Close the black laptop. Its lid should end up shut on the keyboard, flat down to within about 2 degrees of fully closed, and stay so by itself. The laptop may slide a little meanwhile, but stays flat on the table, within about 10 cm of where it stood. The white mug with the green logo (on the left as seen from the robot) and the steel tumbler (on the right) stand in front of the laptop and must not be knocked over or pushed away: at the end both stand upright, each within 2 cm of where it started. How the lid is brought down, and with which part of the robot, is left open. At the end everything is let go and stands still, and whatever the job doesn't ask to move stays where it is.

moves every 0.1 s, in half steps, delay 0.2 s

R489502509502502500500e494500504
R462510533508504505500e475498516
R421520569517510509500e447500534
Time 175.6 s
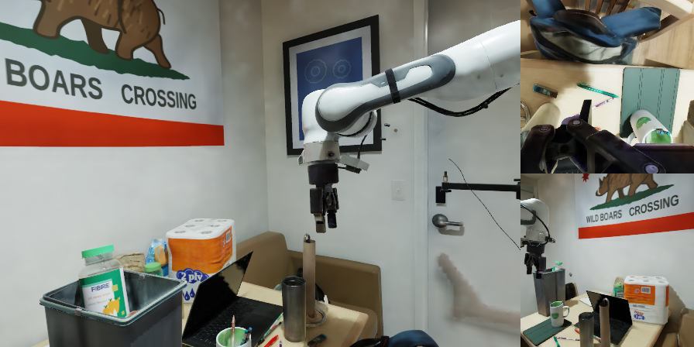C503 R541547430503599486450489414089e636469369

R374532605525516514500e416502554
R334544637533520516500e382510574
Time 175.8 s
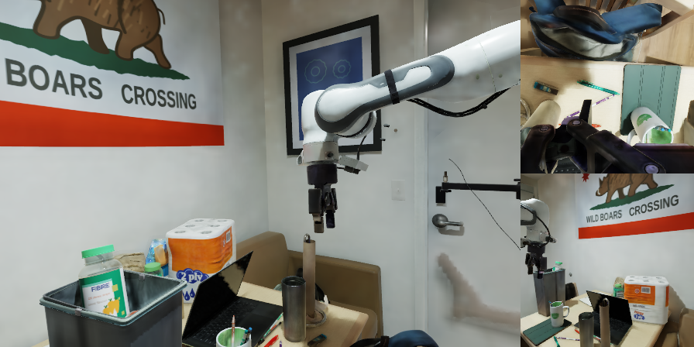C503 R539547432500599487449489414089e635469370

R301556654537522521500e355522588
R278566659538522525500e341536597
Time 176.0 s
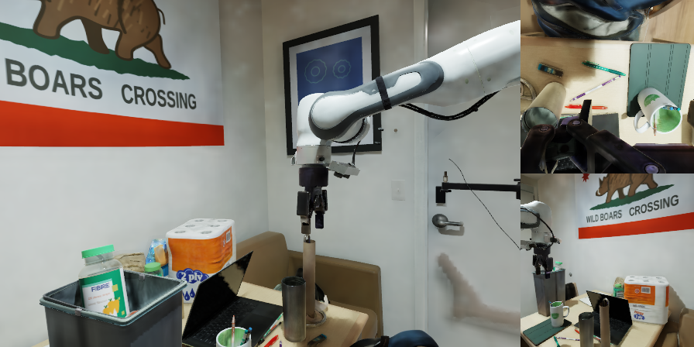C503 R528550442493600497446493416089e629469374

R335550615527516516500e376532573
R336554609525514520500e377544571
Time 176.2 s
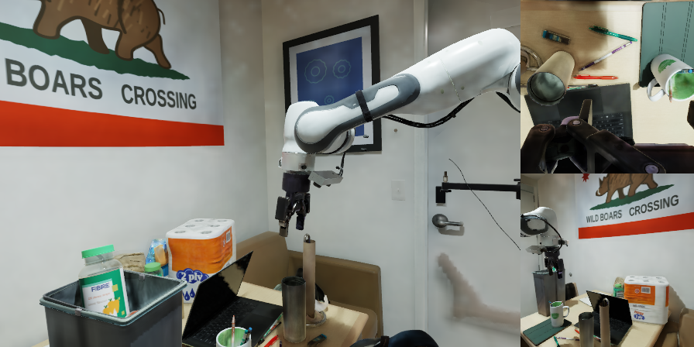C503 R513555453486599507441498419089e620470380

R328550606526514524500e379554568
R318552605530512530500e377564565
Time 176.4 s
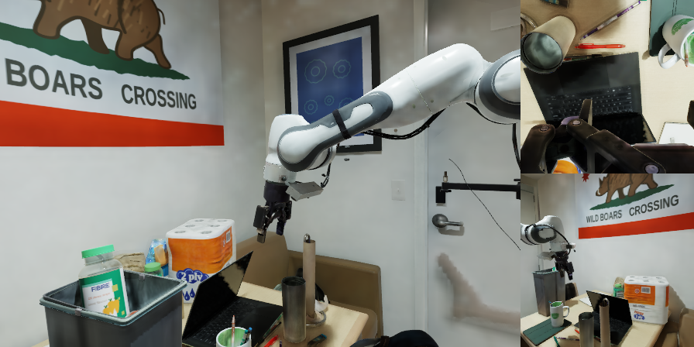C503 R501560460482597513439499421089e611473385

R325558592526510528500e381570562
R353554572520508526500e396568551
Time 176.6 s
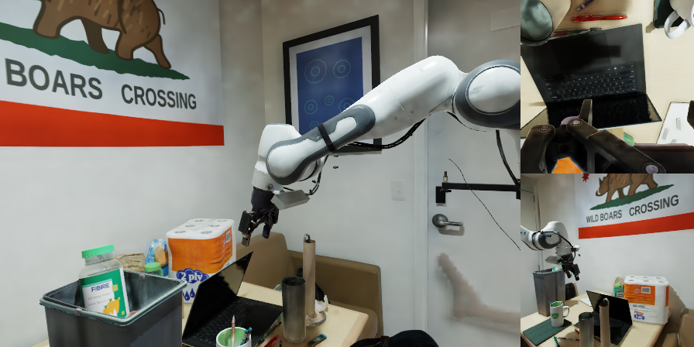C503 R492562465476595519437500422089e605475388

R392536552515506517500e423554537
R435514537511504511500e454534521
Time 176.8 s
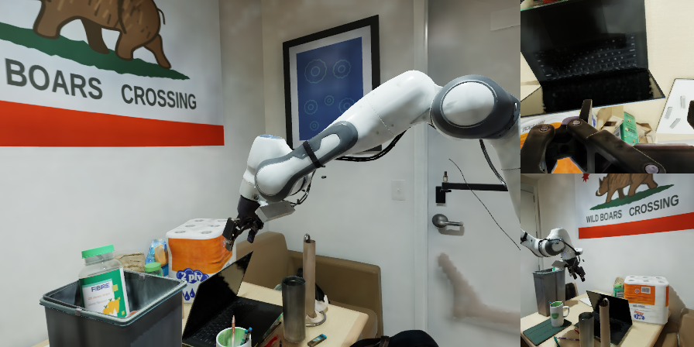C503 R480567471469592525436500423089e597480392

R464496526508504505500
R483486519506504502500
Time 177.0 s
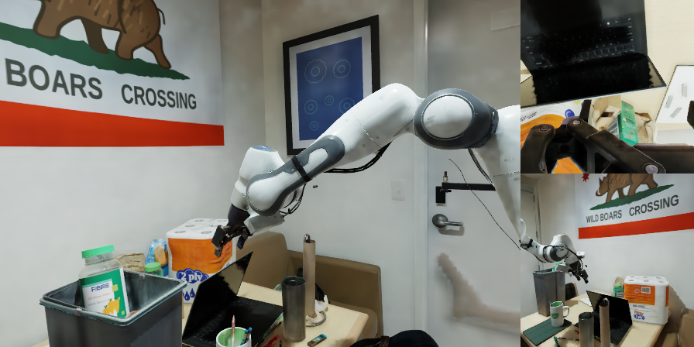C503 R472572474466590528435499424089e592483395

R489486515
R491490511
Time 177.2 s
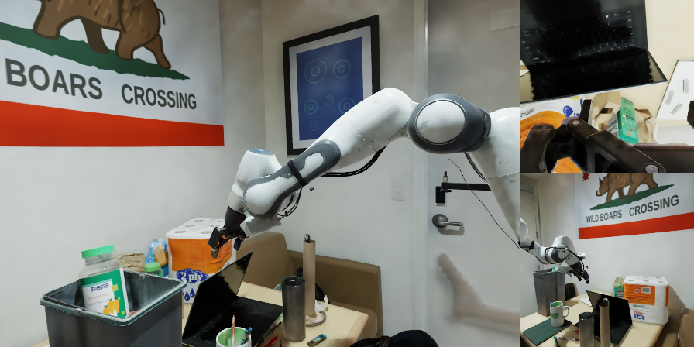C503 R470572475465589529435499424089e590485396

R493494512
R493496508
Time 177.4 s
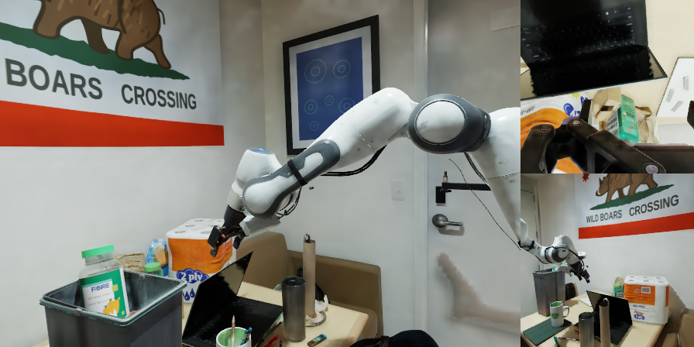C503 R470571475465589530435499424089e590485396

R496500506
R498502504
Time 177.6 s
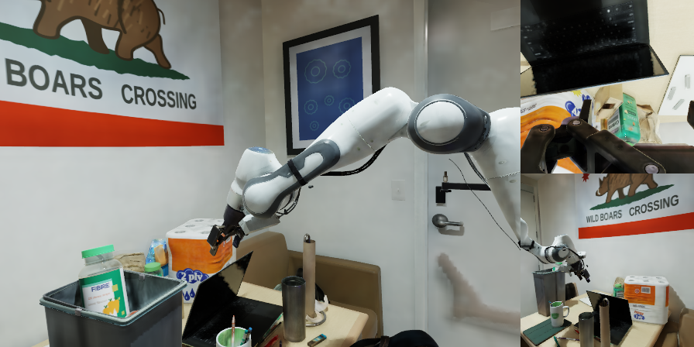C503 R470571476465588531434500425089e590485396

hold
hold
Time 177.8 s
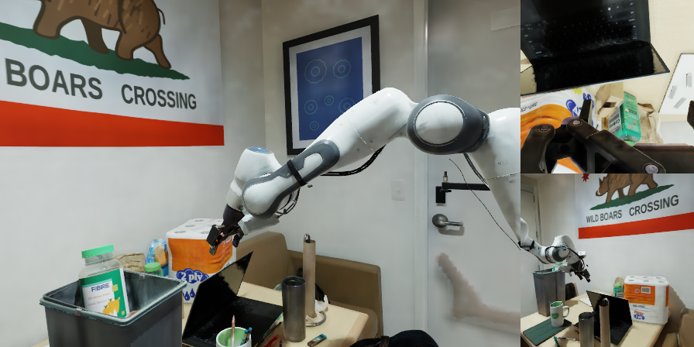C503 R469571476465588531434500425089e589485396

hold
hold
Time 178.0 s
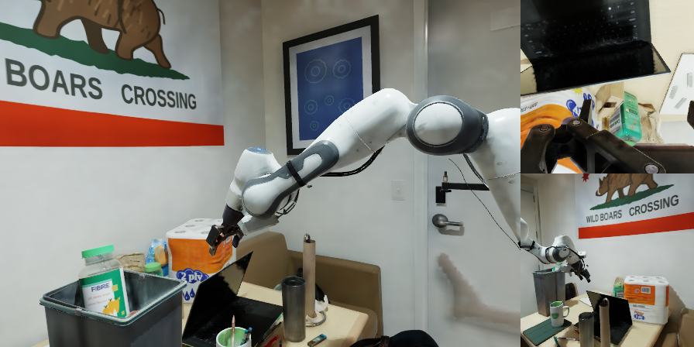C503 R469571476465588531434500425089e589485396

hold
R491518517
R479536535496500498500
R464554552496502496500
R454566561494502496500
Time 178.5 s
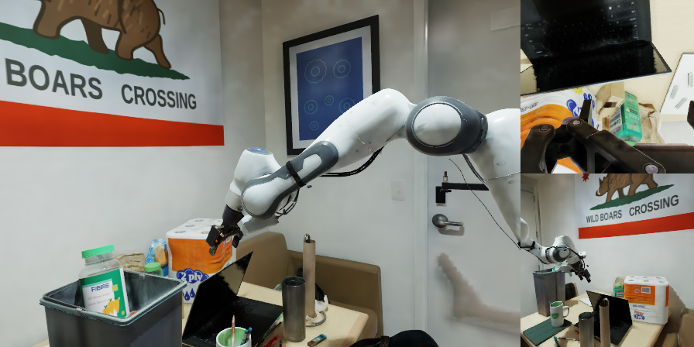C503 R469571477465588531434500425089e588486397

R452564559494500496500
R442562556492500495500
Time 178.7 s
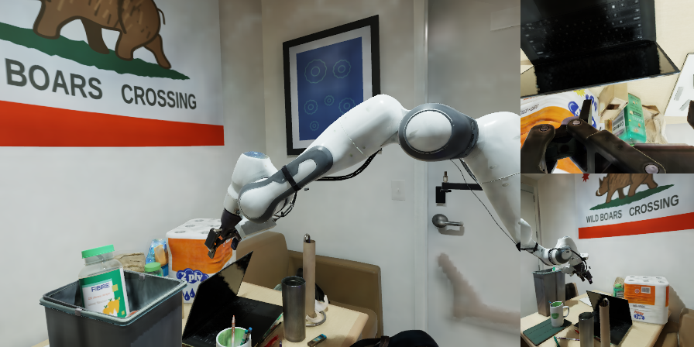C503 R467575480466589532433501426089e585489399

R434558553492500497500
R434548547492498499500
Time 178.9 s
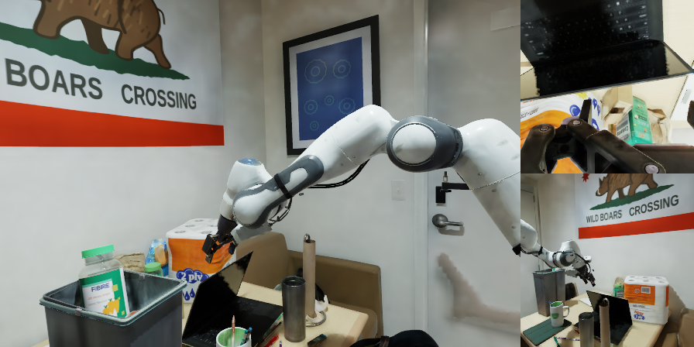C503 R464580485468589532432502427089e581494402

R429550543492498501500
R425552543494496502500
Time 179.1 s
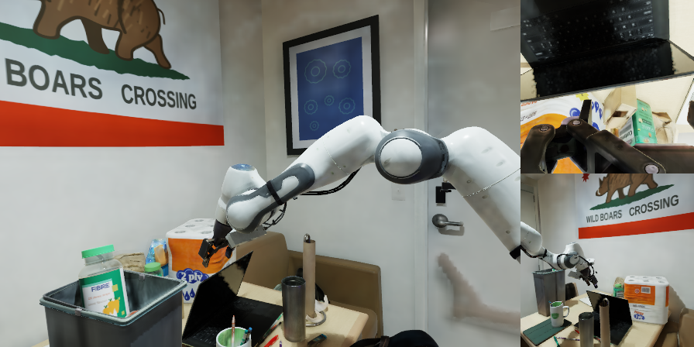C503 R461585488470590531431503427089e577500405

R435560534494496502500
R448568524494496504500
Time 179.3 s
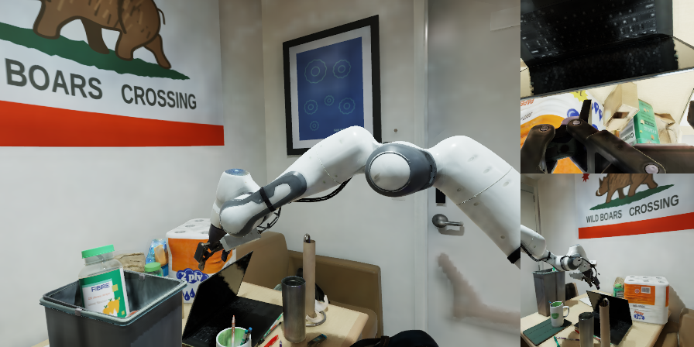C503 R457588491471591531431503428089e573507407

R482568505492496503500
R513562491490496501500
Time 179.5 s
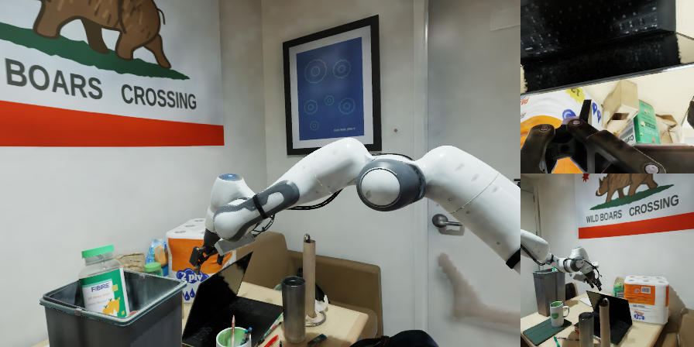C503 R453593493472591531431503428089e570513409

R538552477486496499500
R559548466482496495500
